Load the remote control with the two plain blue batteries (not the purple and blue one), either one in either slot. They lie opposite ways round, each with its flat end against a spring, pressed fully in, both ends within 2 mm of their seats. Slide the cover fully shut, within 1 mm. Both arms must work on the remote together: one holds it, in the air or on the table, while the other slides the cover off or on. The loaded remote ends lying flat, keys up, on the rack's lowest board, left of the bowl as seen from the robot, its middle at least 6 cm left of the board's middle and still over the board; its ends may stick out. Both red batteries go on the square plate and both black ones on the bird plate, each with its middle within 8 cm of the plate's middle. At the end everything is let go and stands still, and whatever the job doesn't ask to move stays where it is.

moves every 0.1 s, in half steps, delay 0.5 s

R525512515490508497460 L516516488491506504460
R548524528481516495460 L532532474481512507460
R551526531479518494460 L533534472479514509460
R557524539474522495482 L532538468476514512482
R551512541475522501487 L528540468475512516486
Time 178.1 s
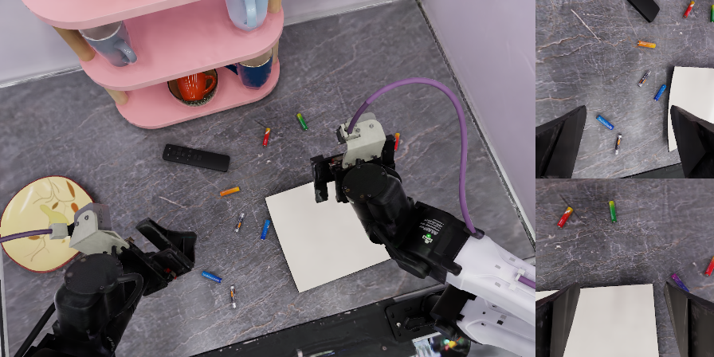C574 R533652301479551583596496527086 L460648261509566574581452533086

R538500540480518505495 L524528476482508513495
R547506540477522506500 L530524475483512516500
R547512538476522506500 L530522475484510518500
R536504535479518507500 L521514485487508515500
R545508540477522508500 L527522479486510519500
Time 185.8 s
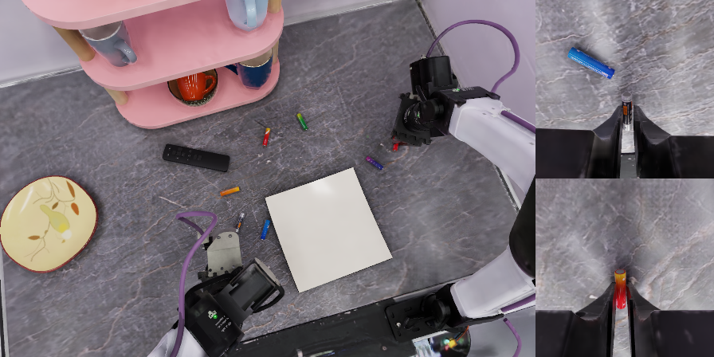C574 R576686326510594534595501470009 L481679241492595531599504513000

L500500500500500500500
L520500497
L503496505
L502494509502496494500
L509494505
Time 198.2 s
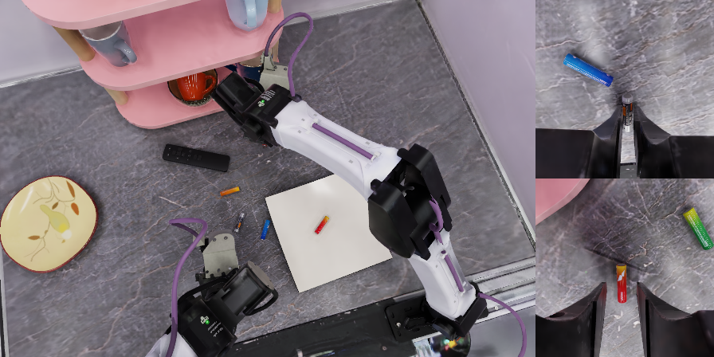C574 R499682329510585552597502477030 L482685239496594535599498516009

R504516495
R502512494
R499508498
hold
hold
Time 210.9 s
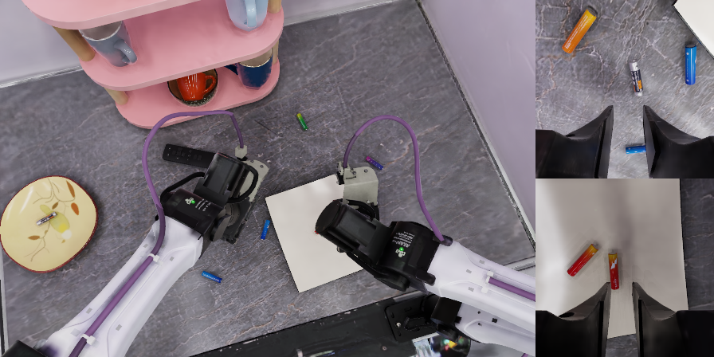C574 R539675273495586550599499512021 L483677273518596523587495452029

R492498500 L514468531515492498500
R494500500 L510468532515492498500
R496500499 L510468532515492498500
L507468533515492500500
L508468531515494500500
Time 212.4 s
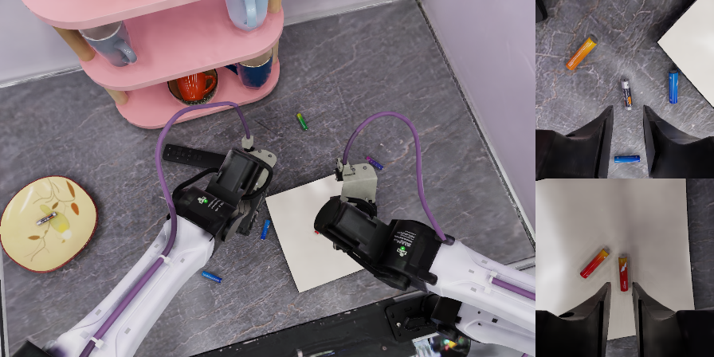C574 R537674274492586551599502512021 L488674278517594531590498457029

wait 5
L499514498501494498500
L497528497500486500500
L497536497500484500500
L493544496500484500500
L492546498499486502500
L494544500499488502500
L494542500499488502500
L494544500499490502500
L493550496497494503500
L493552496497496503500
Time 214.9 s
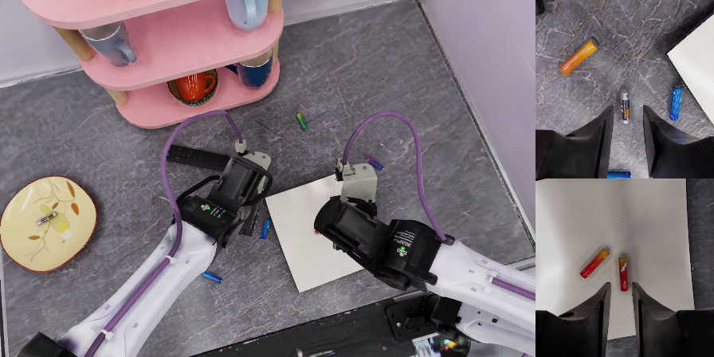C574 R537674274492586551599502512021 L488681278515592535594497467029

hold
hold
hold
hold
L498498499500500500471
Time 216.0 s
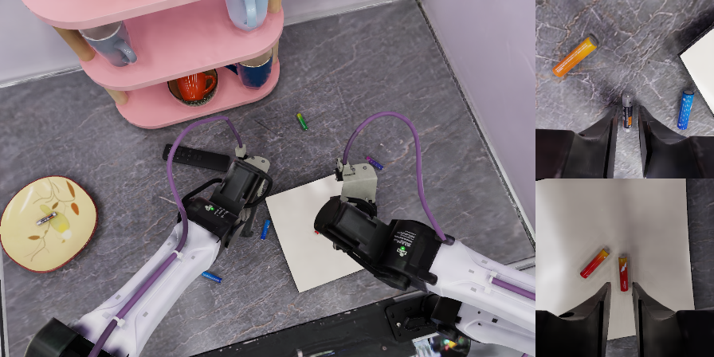C574 R537674274492586551599502512021 L487685278514593533595498468009

R462496493499490496500 L490446499
R459496492499480489500 L467430499497502503491
R464498494496472484500 L446418499498504501491
R485502496497472482500 L434418500
R491502495495468480500 L418434497499508502491
R490504493495466482500 L416452495498510501491
R486504490493462479500 L413466490496514501491
R486504490493462481500 L408478486494514500491
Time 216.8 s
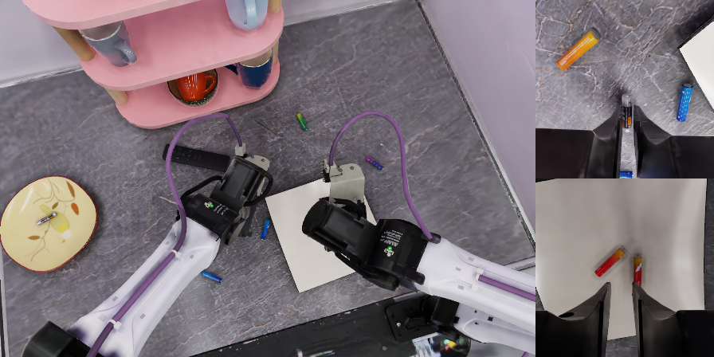C574 R531673274490586550598500519021 L485680277512594531595499469009

R484504489493460479500 L408488480494516498491
R486504490493460481500 L409490478494518498491
R484504489495460482500 L412492479495518496491
R486504490493460481500 L413488484497518497491
R486504490495460482500 L415490484497518495491
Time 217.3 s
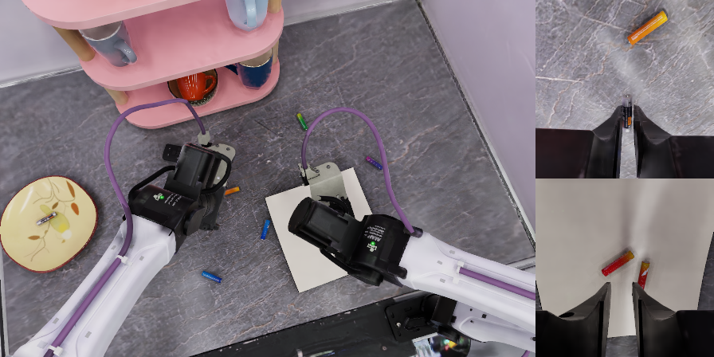C574 R529673274491588547593491536021 L467673279508595531596501471009

R484504489493460481500 L416490482497518495491
R486504490493460481500 L416490482500518494491
R484504489493460481500 L416490480500520494491
R490504491496470486500 L449488483500518494491
R491504489496468486500 L450488486500518494491
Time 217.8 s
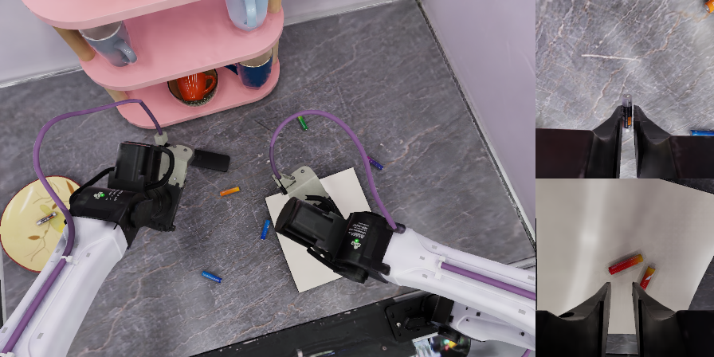C574 R525673273490590542582484555021 L448673277508596528595501469009

R491504489494468486500 L448488487500518492491
R486504490494464486500 L429488488503518490491
R484506491492462485500 L413488492504514493491
R486506490492460483500 L414486496504516493491
R484506489492458483500 L420488502505518491491
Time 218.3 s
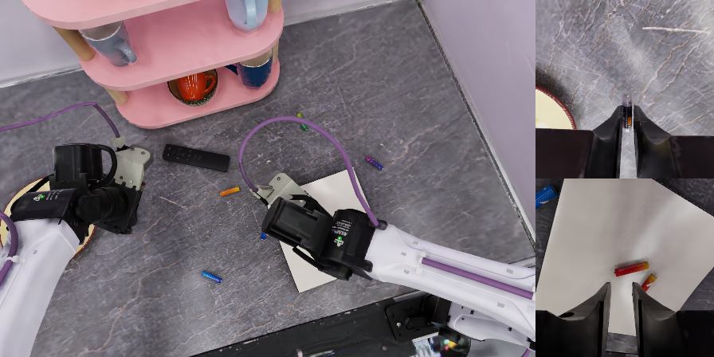C574 R523674272489592538569479570021 L431674276508596527594501467009

R485504487492458483500 L420494502505520491491
R485504487492458485500 L421498498505518491491
R487504488492458485500 L422498496505518491491
R485506487494458486500 L427510500507518491491
R485506487492456485500 L429522503509518490491
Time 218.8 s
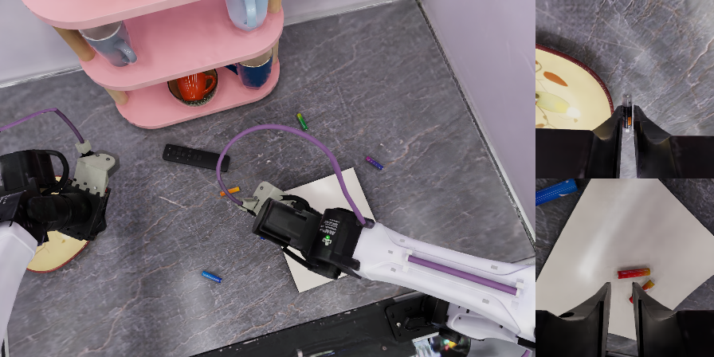C574 R519674271489594533550476583021 L412673273510596527594501465009

R485506487492458485500 L437534503509516490491
R482506489492454485500 L460542507511516491491
R480506488492448483500 L481544517512514493491
R479506486490442483500 L497526524514514496491
R477506485490440483500 L507518519512512495491
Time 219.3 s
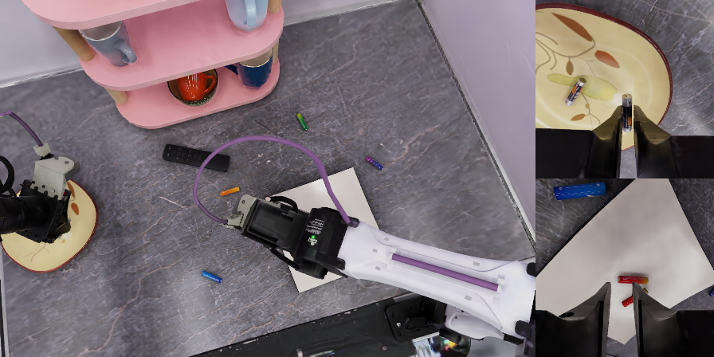C574 R516674270489595529530475592021 L396675272511596527593500462009

R479506486488438482500 L509510511508508494491
R480508484488438482500 L512506510507508491491
R478508483488438482500 L512504508507508491491
R480508482488438482500 L513502506505508491491
R480508482488438484500 L511502505504506493491
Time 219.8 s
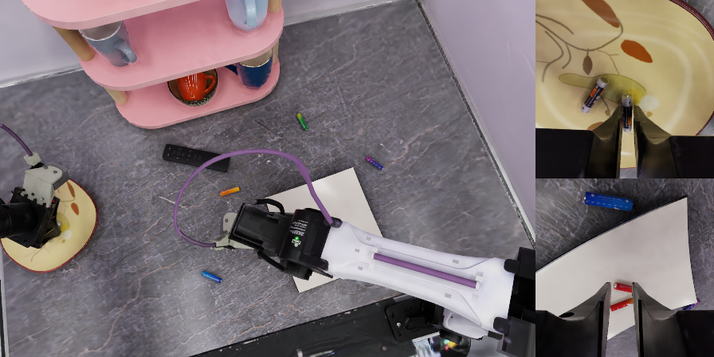C574 R512674270489597523501477597021 L390683271513595528591500459009

R480508484488436484500 L508504502502504494491
R480508482487436486500 L504502499
R478508481487436486500
R481508480487436488500
R478508481485436487500 L499502496
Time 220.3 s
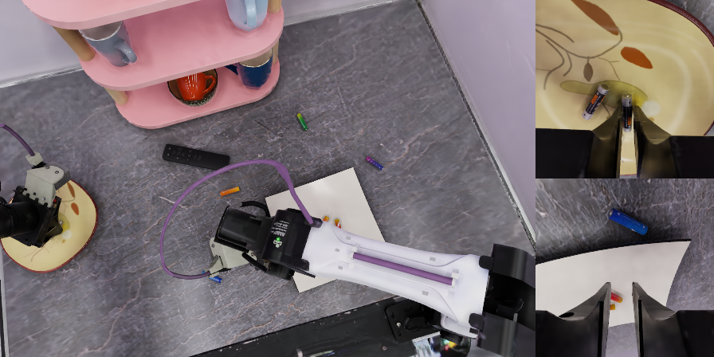C574 R508675269491598516467482593021 L391683273515594531590499457009

R481510480485436487500 L499502496
R479510479485436487500 L499502496
R489510480486452490500
R491510479488454490500
R491508479488456492500
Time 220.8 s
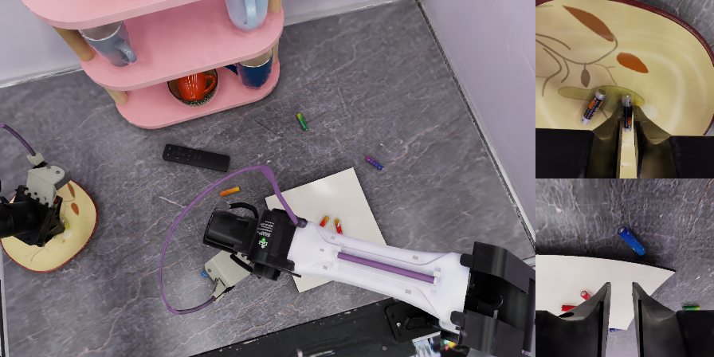C574 R502675268492599509434488574021 L391683273517593531589499455009

R490508478488458492500
R488510478486456492500
R488510478486456492500
R491510479486458492500
R497510480488470492500
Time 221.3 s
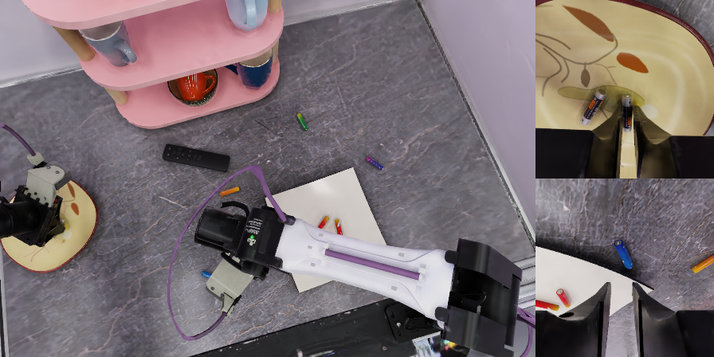C574 R499675267494600504417493556021 L391683273517593532589499455009

R504510480490480493500
R505510481490488493500
R507510481491492493500
R507510483491494495500
R507510483491496495500
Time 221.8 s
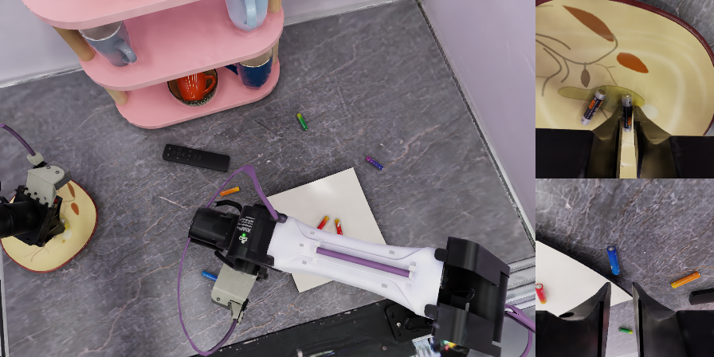C574 R496675267495600500407495537021 L391683273517593531590498455009

R507508483491496495500
R506508487493498496500
R504504493
hold
hold
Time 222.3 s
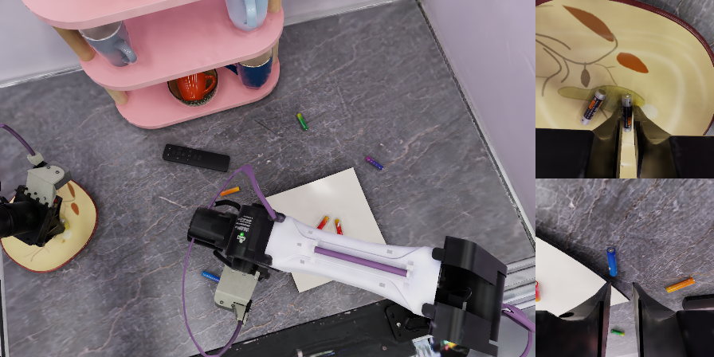C574 R496675266496600498406497533021 L391683273517593531590498455009

hold
hold
hold
hold
hold
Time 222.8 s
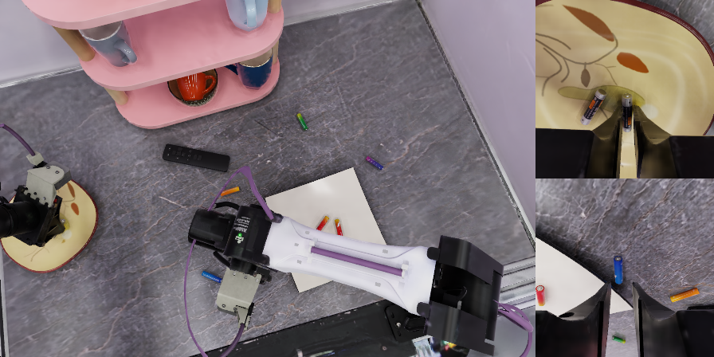C574 R497677264498600494405500532021 L391683273517593531590498455009

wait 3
L500500500500500500514
L500500500500500500512
L500500500500500500511
L506500500
L506500500
L506500500
R501516504 L506482500
R505530505 L506468500
R505534505 L506464500
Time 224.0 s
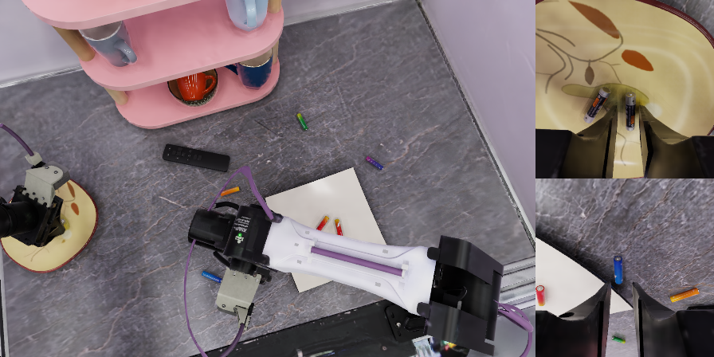C574 R497677264498600494405500532021 L390683273516594531590499456020

R510542503 L503454505
R514544502 L496446513508500502500
R514546502 L493442517509500505500
R516544502 L493442517511500505500
R516542502500502494500 L493444517511500505500
R516542502500502494500 L493450517511500505500
R516542502500502494500 L493452519512500508500
R518544503500502494500 L492454521512500508500
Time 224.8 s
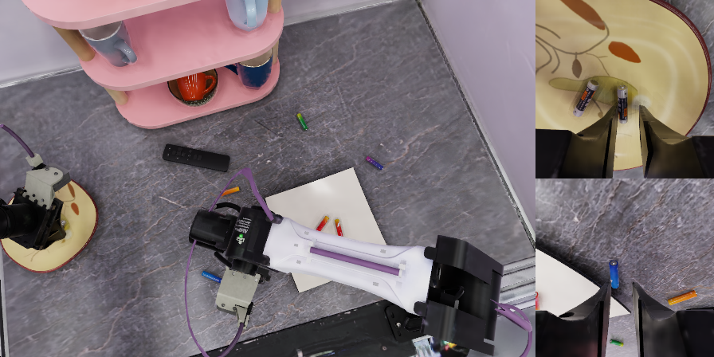C574 R496679265496600495405498531021 L392681271519594527590495456020

R518540501500502494500 L493456519512500508500
R520534502500502494500 L493456519513500506500
R518530501500502494500 L493458519513500506500
R518526503500500494500 L496468515511500505500
R520526502500500494500 L499484510508500502500
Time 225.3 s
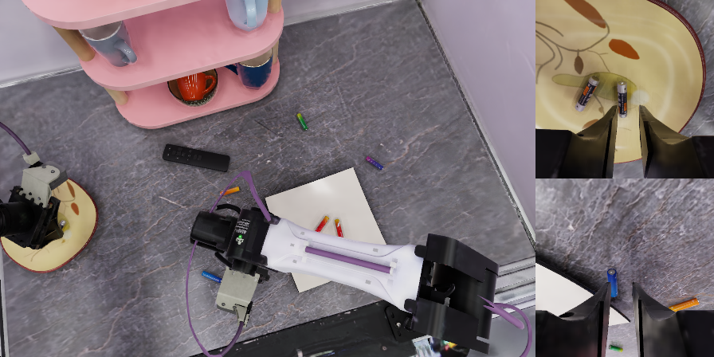C574 R496683265496600495405498531021 L392679270520595526590493456020

R520526502500500494500 L503500503
R518522501500502494500 L506508502
R511514505 L506510502
R503504505 L506510502
L506510502
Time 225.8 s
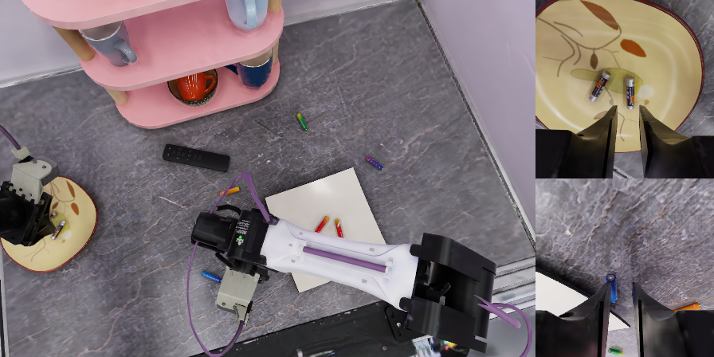C574 R496684265496600495405497531021 L390673272516594531590499456020

L504508501
L504508501
L504508501
L502508499
L502508499
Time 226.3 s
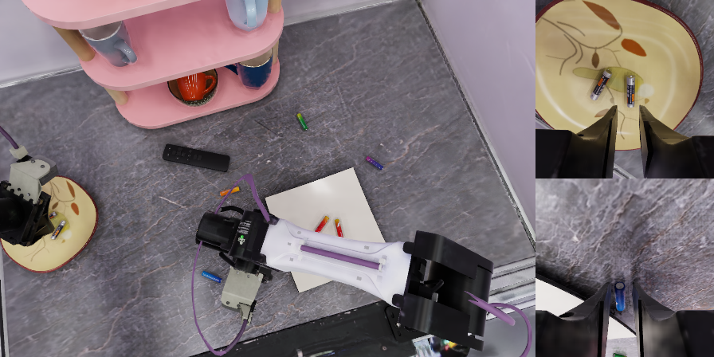C574 R498687265498600495405500532021 L391673272516594531590499456020

L501508498
L500504500
hold
hold
hold
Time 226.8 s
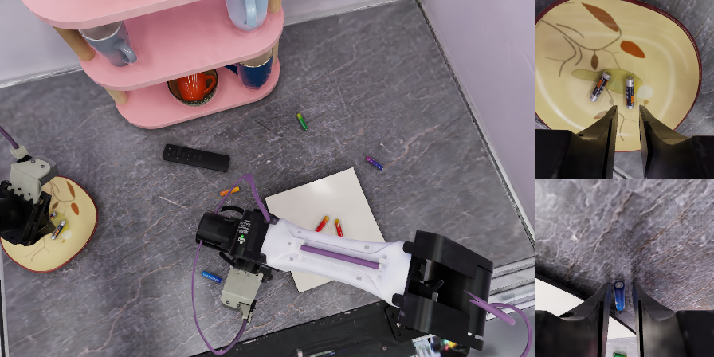C574 R498687265498600495405500532021 L391673272517593532590499456020

hold
hold
hold
hold
R500500500500500500480
R500500500500500500480
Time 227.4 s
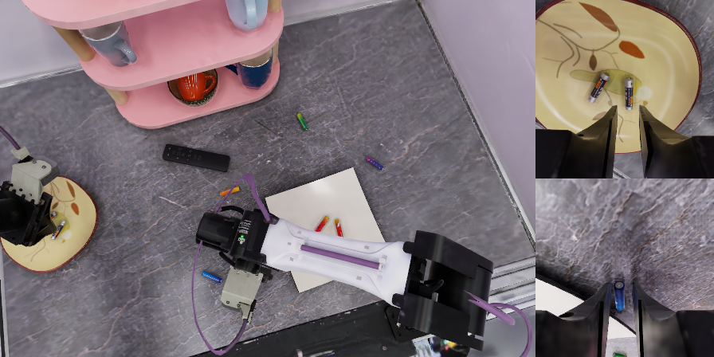C574 R498687265498600495405500532021 L391674272517593531590498456020

R500500500500500500487
R500500500500500500492
R500500500500500500492
R500500500500500500492
R495474496
R491448493500498500492
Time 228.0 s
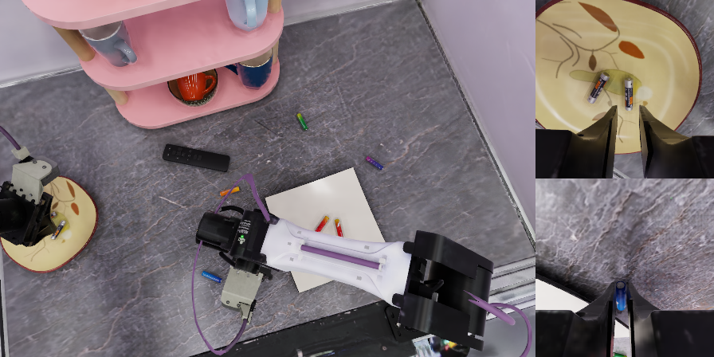C574 R498687265498600495405500532009 L391674272517593531590498456020

R490424499500508500492
R483402510501518504492
R484406518502536507492
R493420519503546505492
R503436526501556502492
R503444532503560503492
R504454538503562505492
R503466540503564503492
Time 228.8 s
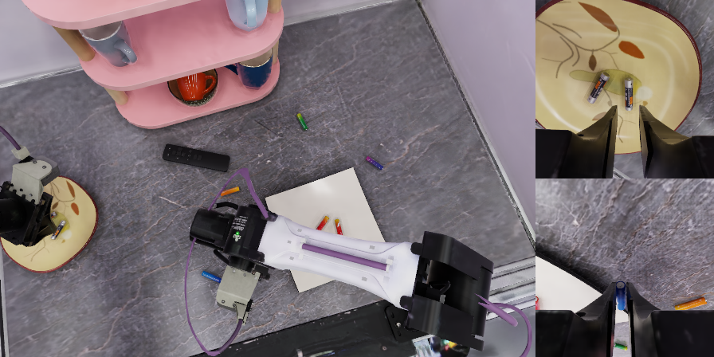C574 R496679266498600495407500536009 L391674272517593531590498456020

R503478542501564502492
R500482544501564502492
R500488544501562504492
R500488544503562505492
R498488545502562507492
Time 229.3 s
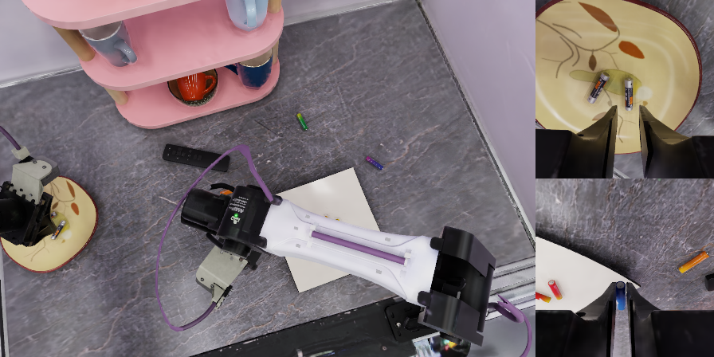C574 R496671271495600497423498563009 L391674272517593531590498456020

R495488546502562507492
R495490546502562507492
R495492546504562507492
R495492546504562507492
R495492546504562507492
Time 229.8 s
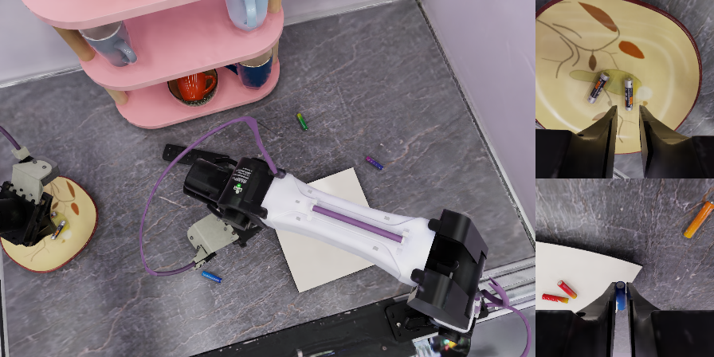C574 R498670279494600499449498586009 L391674272517593531590498456020

R495492548504564509492
R495492548504564509492
R495494548504564509492
R490494549504562509492
R490496549504562509492
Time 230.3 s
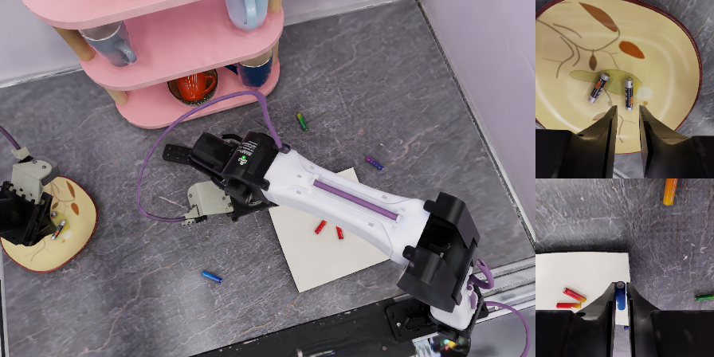C574 R499671286493600501481497598009 L391674273517593531590498456020

R490498549506562510492
R493500548505562512492
R493502548505562512492
R488506551506562514492
R483510553508564515492
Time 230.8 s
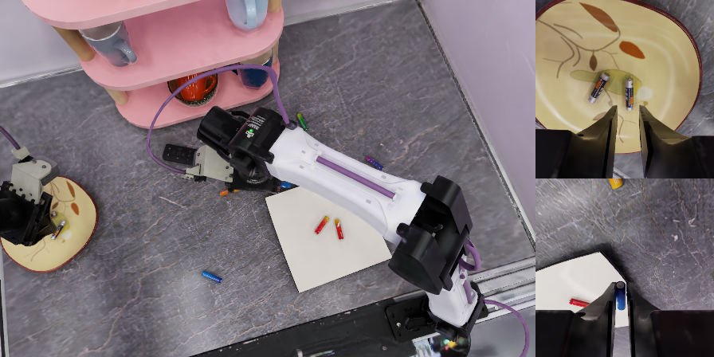C574 R500672295492600504520497598009 L391674272517593531590498456020

R479514552508564515492
R478518550508564515492
R477522543510562515492
R476522539510558515492
R479518531509548513492
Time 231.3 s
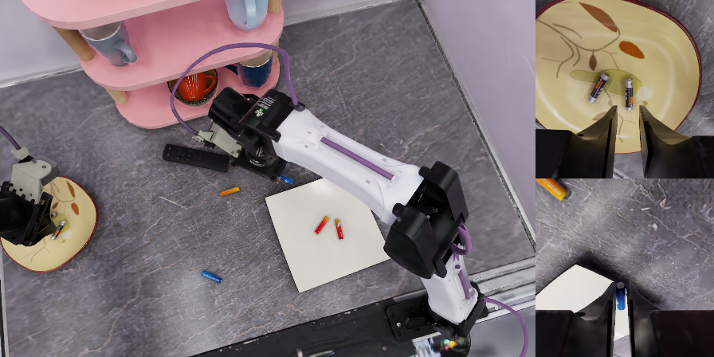C574 R503675300492600506549499587009 L391674272517593531590498456020

R483520522507534510492
R486520519506524508492
R489522518507518506492
R489520518507514504492
R488520520507514504492
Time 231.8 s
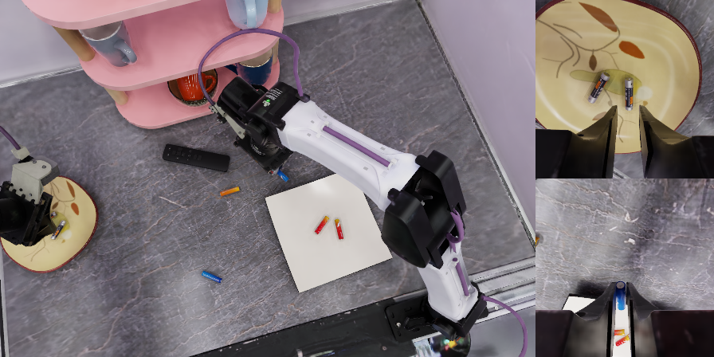C574 R502679305490599510574500567009 L391674272517593531590498456020

R491522518507512504492
R491518516505510504492
R493514517505508504492
R491506518505508504492
R493504519505506504492
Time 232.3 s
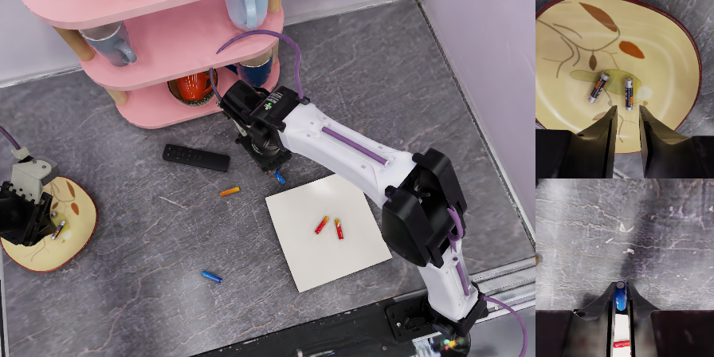C574 R501683306489599512580502560009 L391674272517593531590498456020

R493506517506506502492
R493504517506506502492
R492504514506504502492
R495500511506504502492
R495496509
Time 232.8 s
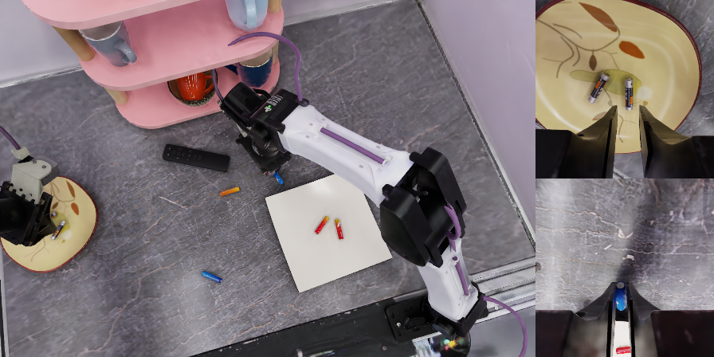C574 R501684306489599512581502558009 L391674272517593531590498456020

R496494507
R497494503
R498494501
R498494501
R498494501
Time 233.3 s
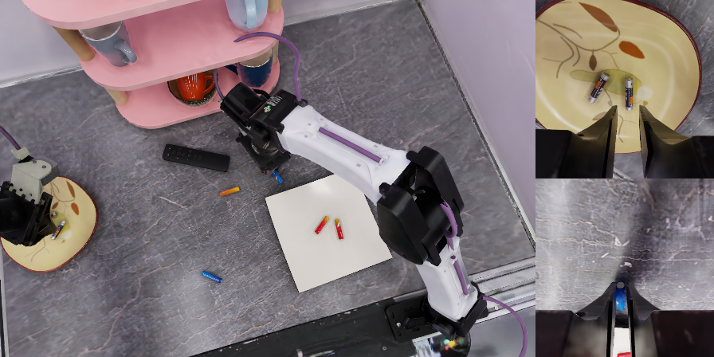C574 R501685307489598514582501557009 L391674272517593531590498456020

R498496501
R498496501
R498496501
R498496501
R498496501
R498496501
R498496501499498502514
R498496501499498502512
R498496501499498502511
R498496499
R498496499
R498496499
R500470500501496504500
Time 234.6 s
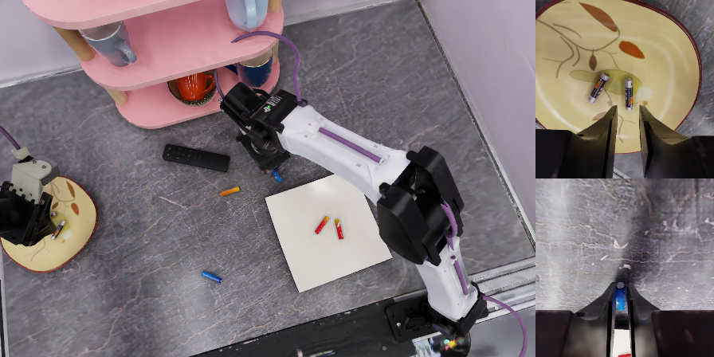C574 R501685308489598515583500556020 L391674272517593531590498456020

R500442500501492504500
R492412498504480514500
R487384494507468521500
R465388490508458523500
R443402490509454526500
R443438488507460519500
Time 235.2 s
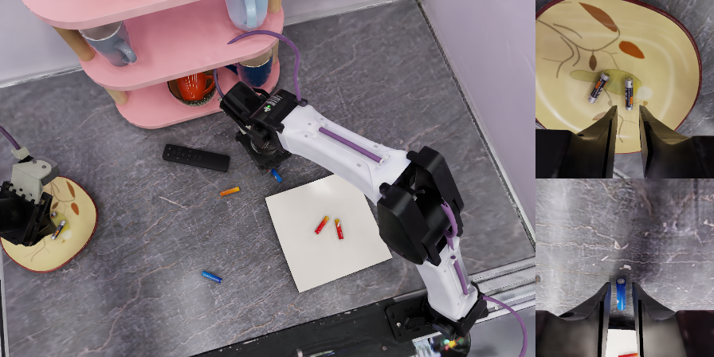C574 R500683309488598516582501557020 L391674272517593531590498456020

R437480482504460516540
R423506478504456516540
R426516481504462514529
R413530490508460517500
R409542493510458517500
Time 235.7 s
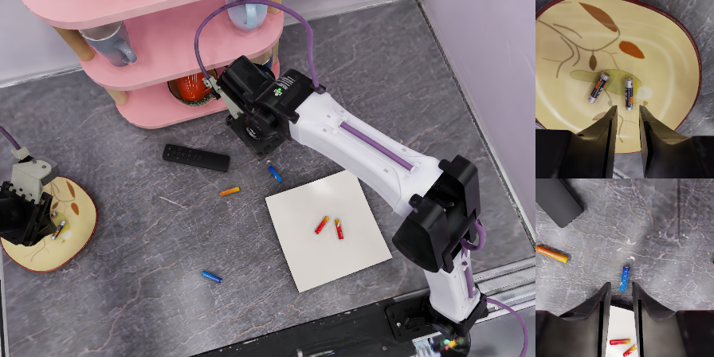C574 R493665312471594521571506571020 L391674272517593531590498456020

R418536497508464517500
R411534498511464520500
R414528496511464520500
R414524496512464522500
R429522492508472517500
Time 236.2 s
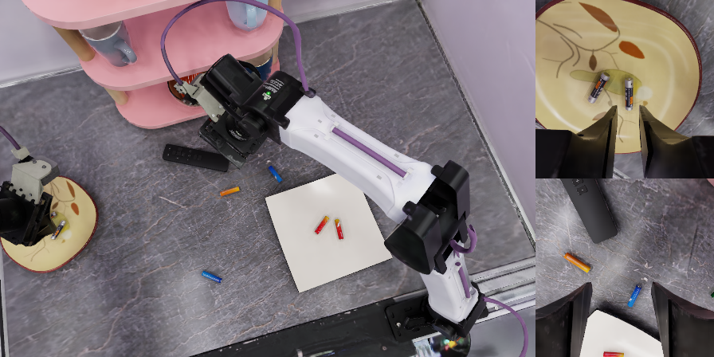C574 R481666311459590518553506585060 L391674272517593531590498456020

R438522491506474514500
R444520490507478512500
R444518492507478512500
R449520490505480512500
R452520486503480511500
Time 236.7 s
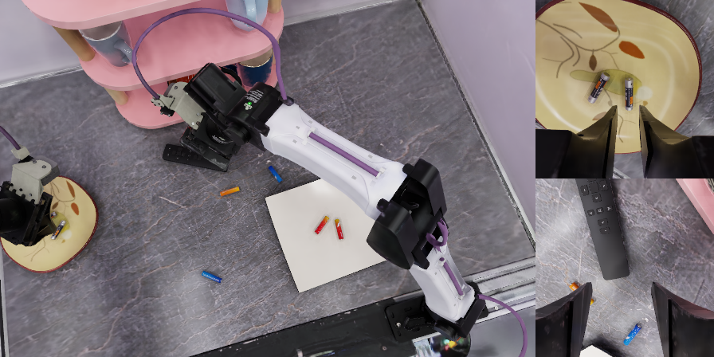C574 R470670312449584517538504592060 L391674272517593531590498456020

R456520485502482509500
R458520486502482509500
R458520486502484509500
R463520483502484509500
R467518484500486506500
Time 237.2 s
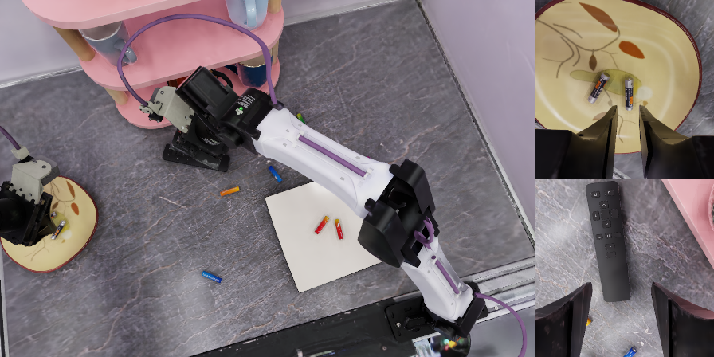C574 R465670313444581517531502595060 L391674272517593531590498456020

R471518484498488506500
R476520483497490503500
R478520481497492503500
R480518482497492503500
R480516482497492503500
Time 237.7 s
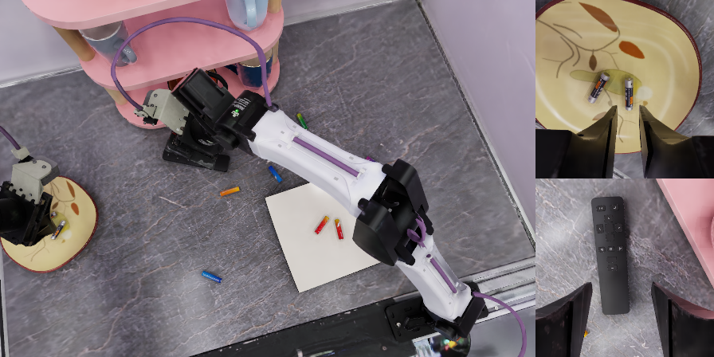C574 R462671313441579516526500597060 L391674272517593531590498456020

R482516482498494501500
R489516487
R496508493
hold
R503496505
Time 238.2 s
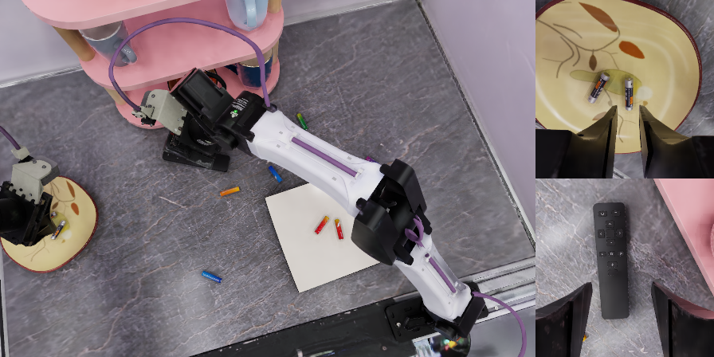C574 R460672313439578514524501597060 L391674272517593531590498456020

R505498504
R505498504
R505498504
R504498501
hold
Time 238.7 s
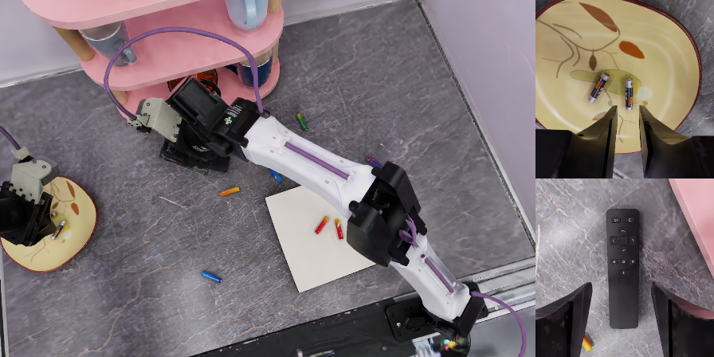C574 R458674311439578512522502598060 L391674272517593531590498456020

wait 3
R505516504
R509528507
R509534507
R508534509
R503526511
R502524513
R505526512
R506530510
R506532508
R506534508
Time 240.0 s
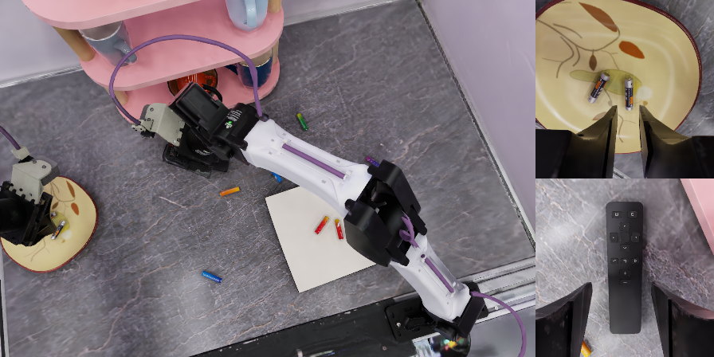C574 R458678310439579512522502598060 L391674272517593531590498456020

R508532509
R508526509
R509526507
R509526505
R509526505
